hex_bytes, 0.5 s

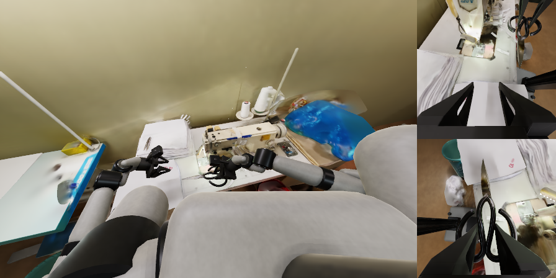R 28 536 256, -63 78 -5, -6 2 100, 33. L -216 516 295, 68 68 29, 39 1 -92, 49. Base. Camera 669, -1 74 68, 100 2 0

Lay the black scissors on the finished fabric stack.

9F07BD95F8117E77DEFFF8C59B186E67F7EF95A70D800800800
